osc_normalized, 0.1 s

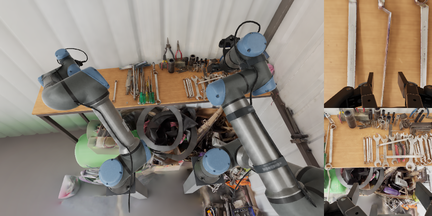R 375 -316 419, 46 -3 -89, -2 -100 2, 88. L 673 529 58, 1 -2 -100, 7 -100 2, 41. Camera -177 7 1050, 51 -3 -86, -10 -99 -2

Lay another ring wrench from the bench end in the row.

[0.000, 0.000, 0.000, 0.000, 0.000, 0.000, -1.00, -0.004, -0.001, -0.025, -0.001, -0.002, 0.007, 0.04]
